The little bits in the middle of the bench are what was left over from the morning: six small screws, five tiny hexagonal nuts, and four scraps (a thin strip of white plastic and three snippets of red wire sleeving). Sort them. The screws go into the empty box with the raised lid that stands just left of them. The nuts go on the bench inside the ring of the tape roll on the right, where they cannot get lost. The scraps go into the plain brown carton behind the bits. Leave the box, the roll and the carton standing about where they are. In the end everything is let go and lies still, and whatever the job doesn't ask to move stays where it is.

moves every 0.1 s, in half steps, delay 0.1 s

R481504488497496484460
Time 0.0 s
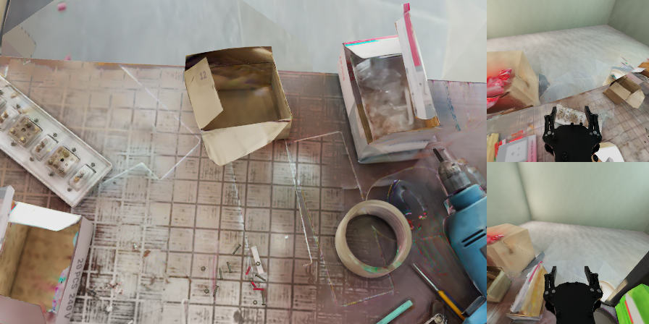C572 R587681352481525595598499520070e572708226 L421684341530556577594498465071e369672221

R464508475495492470460
R449510468493488464460
R449514468493488462479
R447512466493486462491
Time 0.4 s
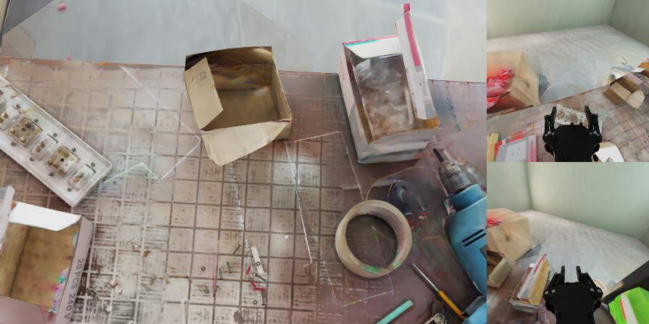C572 R580683347482532593595481525024e577707222 L421684341530556577594498465071e369672221

R445514467493486464500
R447512466493486464500
R447512464491484465500
R447512464491482465500
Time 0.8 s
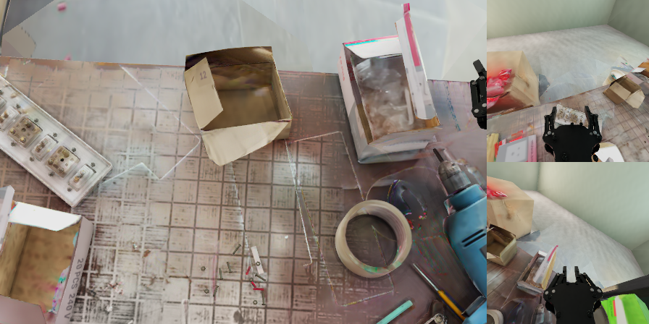C572 R570685341483541589584459535019e585704216 L421684341530556577594498465071e369672221

R447512466493482464500
R445512465493482464500
R445512465491480467500
R445508465491480467500
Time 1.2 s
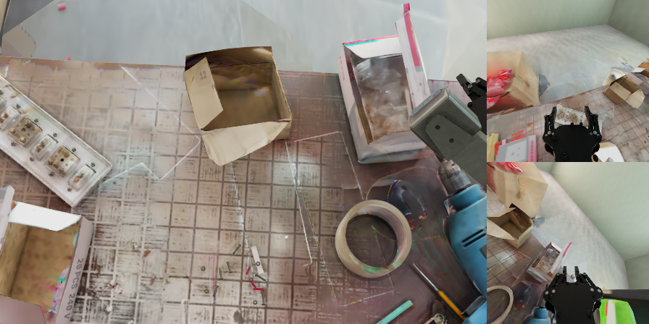C572 R559688334483551584567443548019e595698216 L421684341530556577594498465071e369672221

R447508466493480466500
R443506467493478468500e533462529
R445508465491478469500e527460540
R443506465493478468500
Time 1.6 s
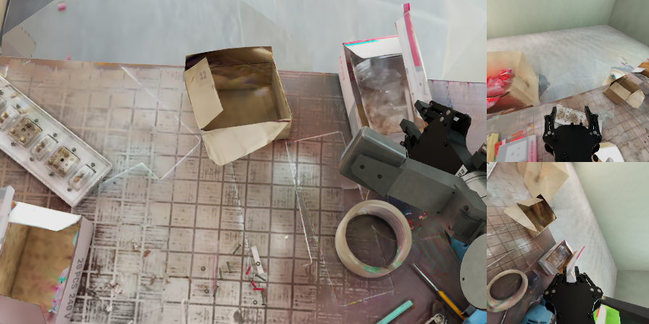C572 R548691326484561578545434560019e603690221 L421684341530556577594498465071e369672221

R443506467493476468500
R443508467491474471500
R445508467492476473500
R447512466492476473500e510442565
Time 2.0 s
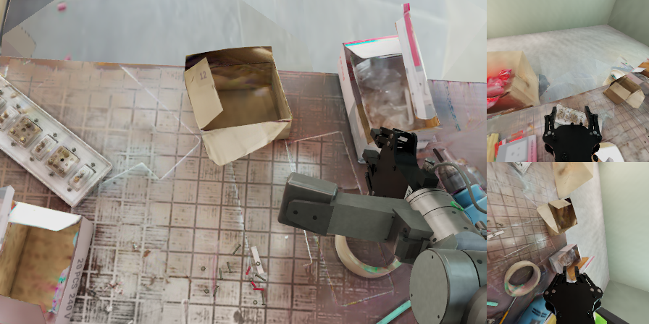C572 R537694319486569571519432571019e607681231 L421684341530556577594498465071e369672221

R445514469492474473500e506438568
R453516472492472473500
R454516474492472475500
R458520476490472475500e492420567
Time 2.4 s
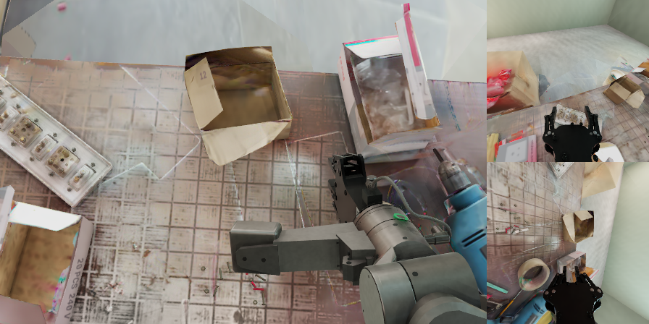C572 R526698311487577562493437577019e607670244 L421684341530556577594498465071e369672221

R460518479490472475500e484420566
R467516485492472475500
R466518483492472477500
R466524481488472479500
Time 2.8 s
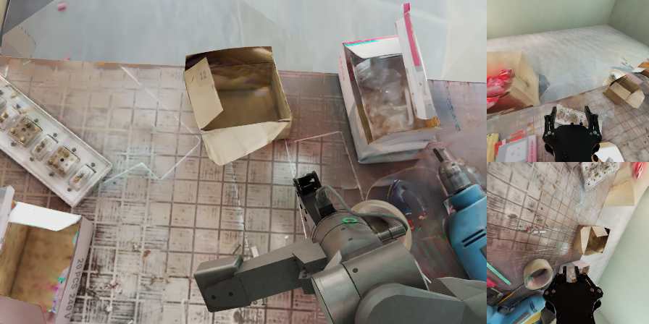C572 R518703306489584553467447578019e603657255 L421684341530556577594498465071e369672221

R468524483486470479500
R473522486486470479500e469456537
R475522486486470481500e469460535
R477522490487472483500
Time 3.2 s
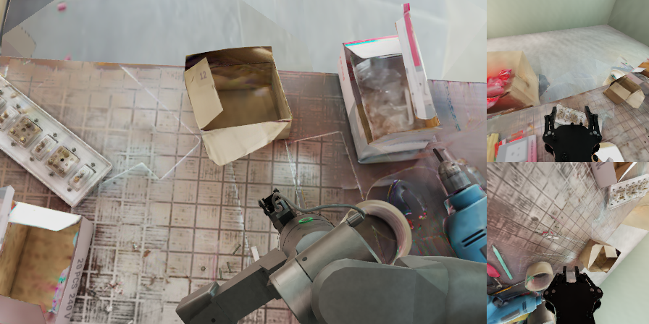C572 R512709301491591541443462573019e597650263 L421684341530556577594498465071e369672221

R479524488485472483500
R479524488483470485500
R479522490483470485500e468466525
R483522489481472488500e466464523
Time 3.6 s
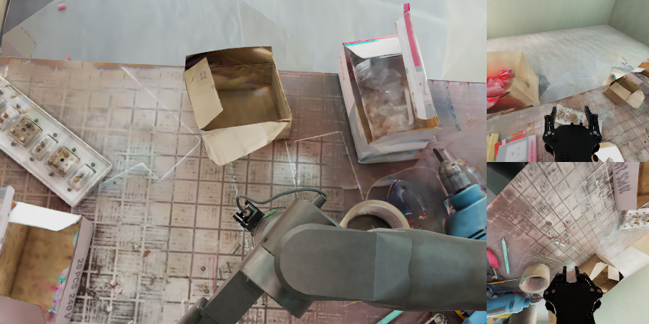C572 R507714298494596527425477562019e591646269 L421684341530556577594498465071e369672221

R485520493483472487500
R486520495481474490500
R485520491479476492500
R490514497486486495500e473466512
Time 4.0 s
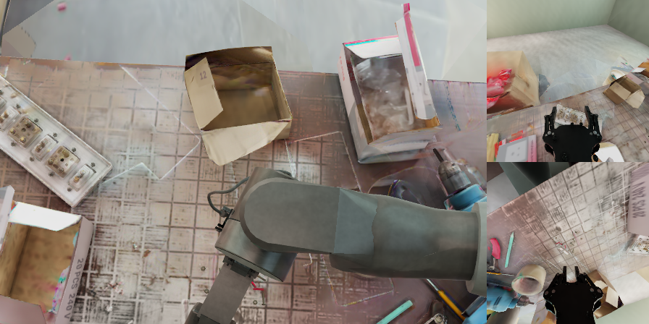C572 R504718296497599512412492547019e584641273 L421684341530556577594498465071e369672221

R494512499488492497500e475458512
R498508502490492495500
R496510500490492495500
R496508498494496497500
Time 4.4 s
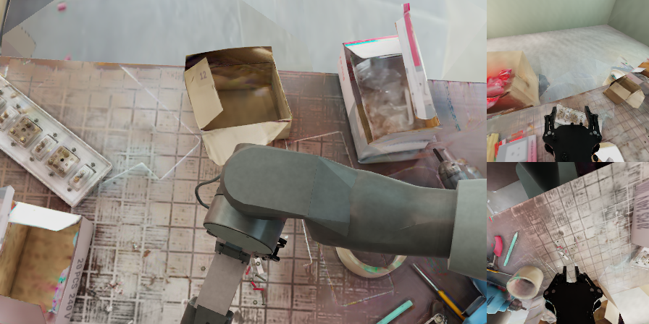C572 R502720294499600502409498541019e580637275 L421684341530556577594498465071e369672221

R494510497e482464504
R494512495e480454504
R500508502
R500504502
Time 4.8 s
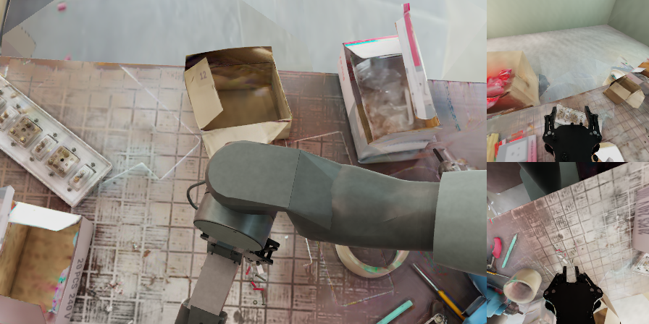C572 R500723293500600500408500540019e576632276 L421684341530556577594498465071e369672221

Re496490500
Re498490500
hold
hold
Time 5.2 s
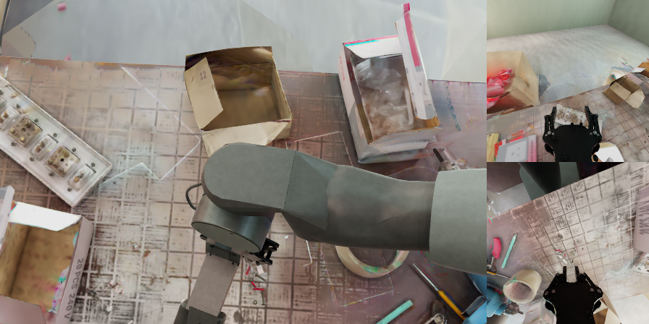C572 R500723293500600500408500540019e575631276 L421684341530556577594498465071e369672221

hold
R499514506500508500492
R497528512500516500492
R497536510498518500495
R499532508498516500500e480488506
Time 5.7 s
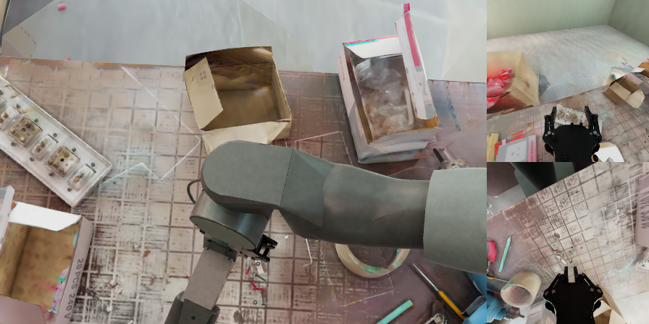C572 R500727296500600501412500548012e573632277 L421684341530556577594498465071e369672221

R500520504498510500500e480474504
R505512510502510498500
R501512508502512500500
R498516502500512500500
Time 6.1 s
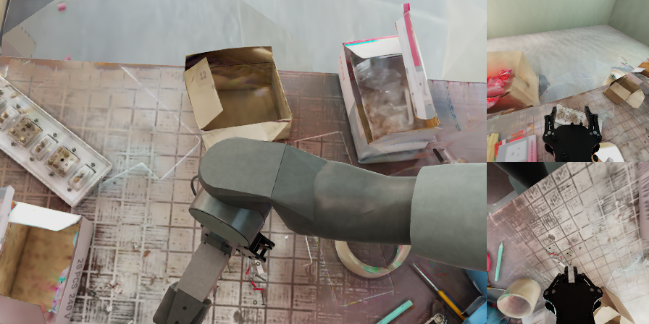C572 R499730297500600500416499555012e571630277 L421684341530556577594498465071e369672221

R500512500500508500500e488490503
R500512500e486486501
R503510506
R500514504
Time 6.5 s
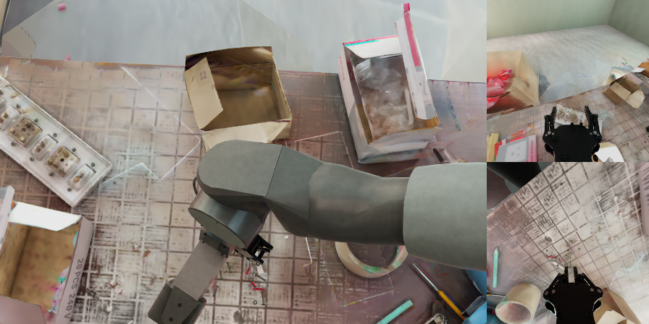C572 R499733297499600500418499558012e570630278 L421684341530556577594498465071e369672221

R500510502
R500504500
hold
hold
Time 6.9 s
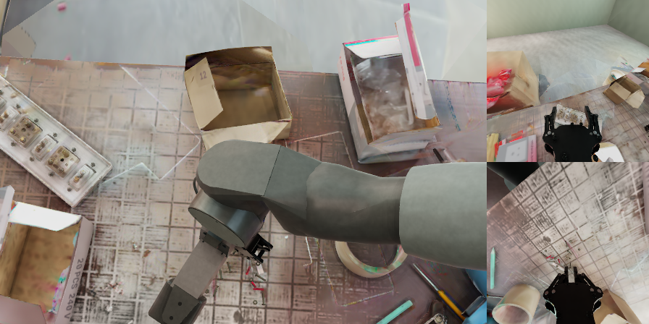C572 R499734297500600500419499558012e569631278 L421684341530556577594498465071e369672221

R500506498
R502512498
R502512498
R502512500
R500514500
R500514500
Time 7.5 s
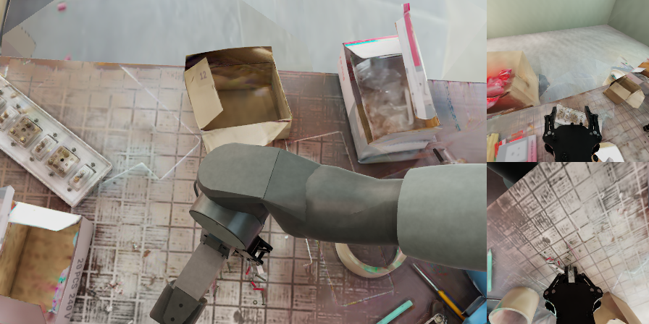C572 R499736297499600500418499558012e569632278 L421684341530556577594498465071e369672221

R500508500
R500506500
R502506500
R502506500
R502506500
R502506500
R502506500
R502506500
R502506500498500500488
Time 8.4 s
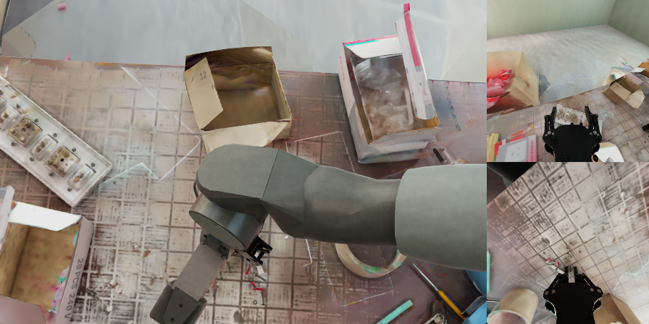C572 R499737297500600500418499558012e568632278 L421684341530556577594498465071e369672221

R502506500498500500488
hold
hold
hold
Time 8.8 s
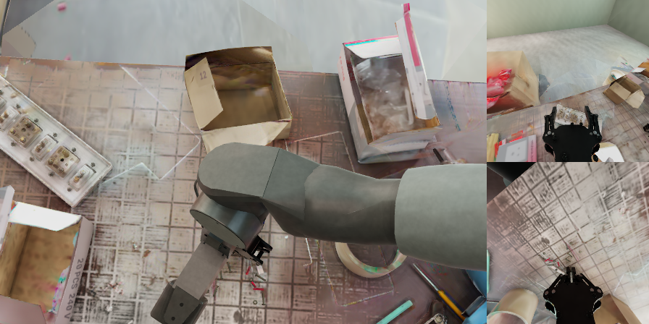C572 R499737297499600500418500558004e569632278 L421684341530556577594498465071e369672221

hold
R502472498
R502442498
R496452504
R496480504
hold
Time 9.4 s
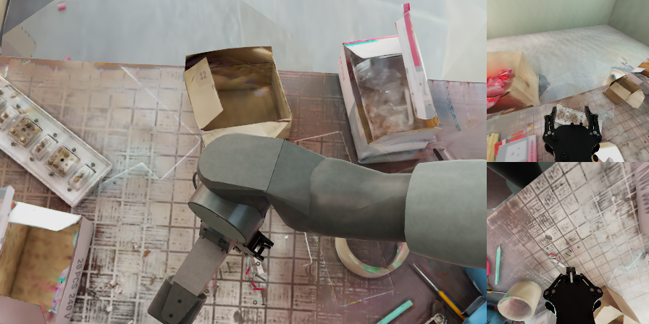C572 R499731297499600500418500558004e569629278 L421684341530556577594498465071e369672221

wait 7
R471492494502502504497
R443484489503502510497
R435484486501500512497
R437484485501502510497
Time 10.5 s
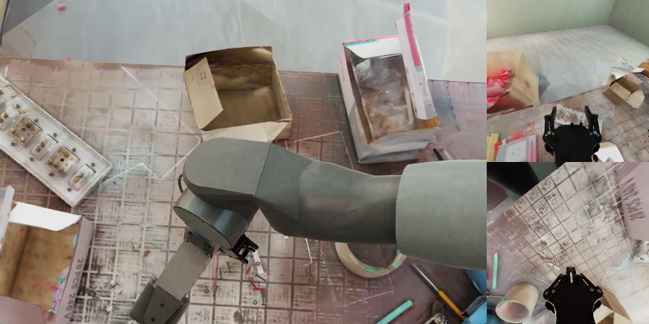C572 R493728296496600501419496559004e567629278 L421684341530556577594498465071e369672221

R433482486503502510497
R426480484503500512497
R455490490501500508497
R453490490501502508497
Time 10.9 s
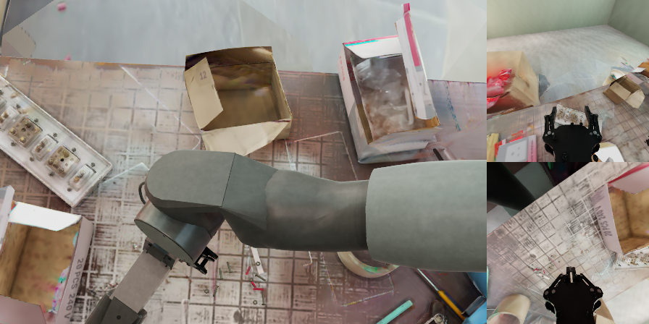C572 R480724293489599502420490560004e562630279 L421684341530556577594498465071e369672221

R441486489501504510497
R426480484501500512497
R429482486501502512497
R428482484501502514497e472532506
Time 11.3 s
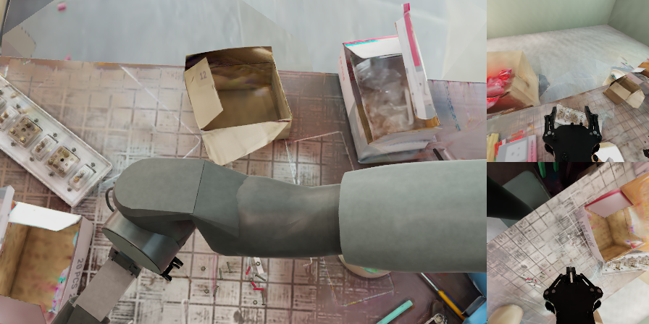C572 R468721291482598503423484561004e557631280 L421684341530556577594498465071e369672221

R443486487501502510497e480534506
R441488485501502512497
R431484488501502516497
R453490490501502510497
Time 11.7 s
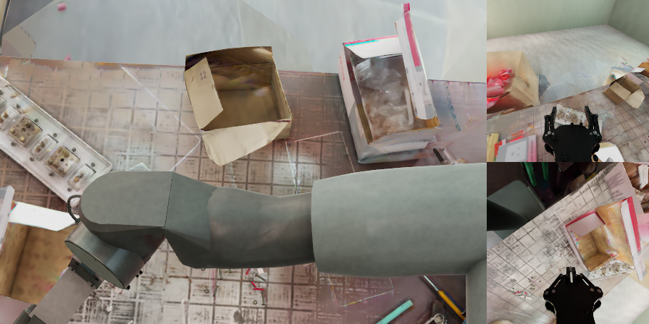C572 R456718289473596505426476562004e552636281 L421684341530556577594498465071e369672221

R457494496501502510497
R446492497501504514497e484538501
R442500497501504516497e482548500
R445510495499502516497
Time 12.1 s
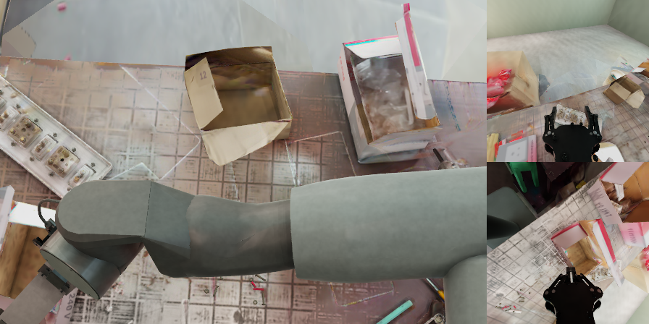C572 R446716288465593508429469563004e548641281 L421684341530556577594498465071e369672221

R460524499499502510497
R472534500
R478538500
R480536502
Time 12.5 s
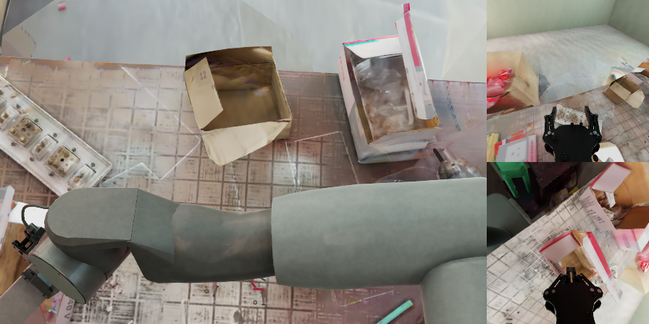C572 R438720288460591508432465564004e545647281 L421684341530556577594498465071e369672221

R480530504
R484526503e483534493
R490518501e490532495
R490516495
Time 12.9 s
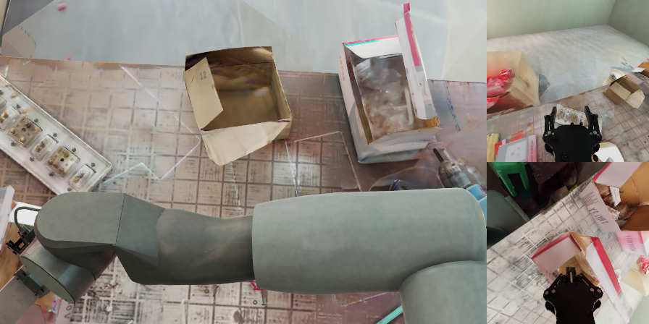C572 R435725289460591508432464564004e541652280 L421684341530556577594498465071e369672221

R490514499
R490514501
R494512501
R492510497
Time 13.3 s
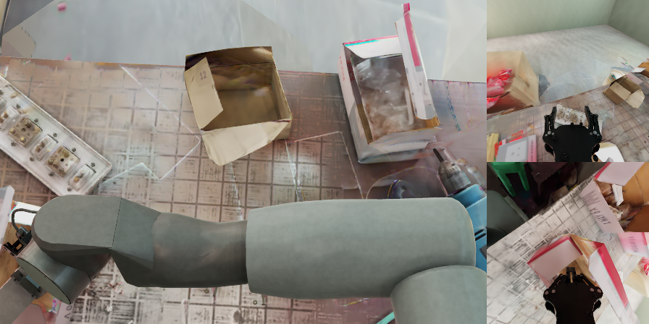C572 R433728289460591508432465564004e540656279 L421684341530556577594498465071e369672221

R492512499
R490514495
R494510495e497544484
R496504494e497524490
